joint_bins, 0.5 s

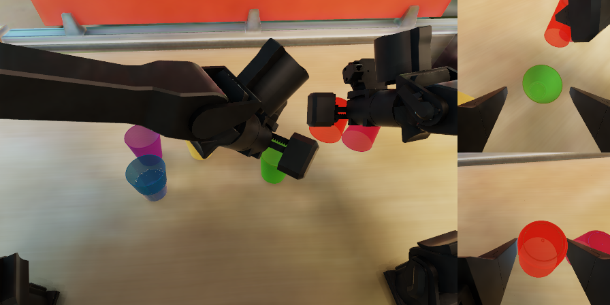R joints 12 66 36 -12 6 10, 328 -256 122, 75 6 -66, 3 -100 -6, 57. L joints -64 101 74 -24 -13 -22, 237 -91 126, 47 -45 -76, -63 -77 7, 86. Camera -55 -1 465, 63 -3 -77, -5 -100 0

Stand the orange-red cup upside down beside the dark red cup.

125 130 123 136 128 121 151 124 132 127 130 123 130 255
